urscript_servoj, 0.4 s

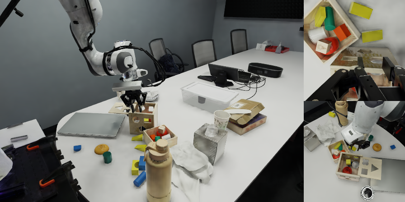R joints -2 36 8 -115 -30 152 -11, 606 57 175, 8 -13 -99, -63 76 -15, 37. Camera 126 -650 646, 57 69 -44, 77 -64 -1
servoj([-0.0314, 0.6247, 0.1351, -2.0050, -0.5149, 2.6491, -0.1896])
rq_move(148)

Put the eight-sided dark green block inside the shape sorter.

servoj([-0.0985, 0.5353, 0.1354, -2.2679, -0.5200, 2.8230, -0.1957])
rq_move(147)
